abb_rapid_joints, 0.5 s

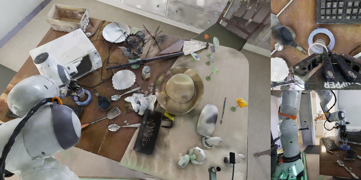R joints 17 17 3 -122 -14 138 39, 545 174 103, 4 -13 -99, 18 98 -13, 6. Camera 82 -193 1038, 46 1 -89, 3 -100 0
MoveAbsJ [16.9,17.4,3.2,-121.6,-14.0,138.0,39.4], vmax, fine, tool0;
g_MoveTo 6.4;

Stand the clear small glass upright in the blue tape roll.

MoveAbsJ [16.9,19.8,3.6,-119.0,-13.6,136.1,39.2], vmax, fine, tool0;
g_MoveTo 0.2;
